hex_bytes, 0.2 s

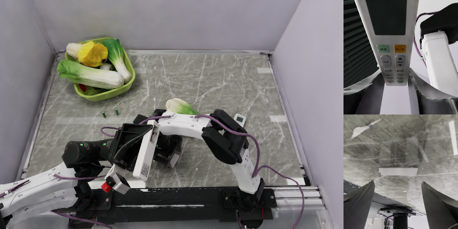R 26 930 351, 11 99 -6, 48 0 88, 77. L -39 560 272, 86 -49 -14, 49 87 -8, 35. Camera 961, 2 86 51, 100 -3 0

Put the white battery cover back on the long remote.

7FC7FA7FB800800800196800800800800800800FFF
